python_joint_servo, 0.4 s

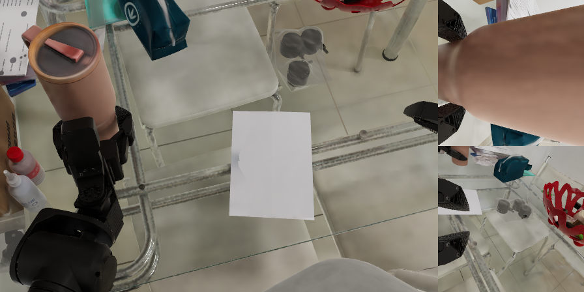R joints -3 -89 37 -97 -130 14 13, 451 -404 125, 66 43 -61, -21 -68 -70, 32. L joints -23 14 -38 -68 32 5 28, 642 119 41, 93 -2 -36, -3 -100 -1, 80. Camera 140 9 863, 41 -11 -90, -25 -97 0
right.servo_j([-0.057, -1.559, 0.649, -1.695, -2.276, 0.251, 0.223])
right.gripper.move(0.032)
left.servo_j([-0.401, 0.238, -0.667, -1.195, 0.566, 0.089, 0.486])
left.gripper.move(0.080)

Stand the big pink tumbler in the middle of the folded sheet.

left.servo_j([-0.400, 0.248, -0.665, -1.234, 0.569, 0.098, 0.496])
left.gripper.move(0.039)
